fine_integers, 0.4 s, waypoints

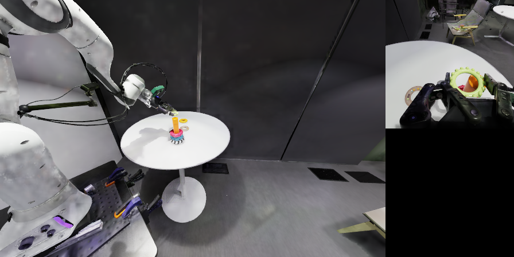R 604 127 217, 53 -67 -51, -77 -64 4, 64. Camera 192 -485 498, 61 63 -49, 72 -70 -1
60422,12662,21731,21817,-9919,12093,6359

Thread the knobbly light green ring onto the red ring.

59145,9914,22400,21820,-10102,12610,4396
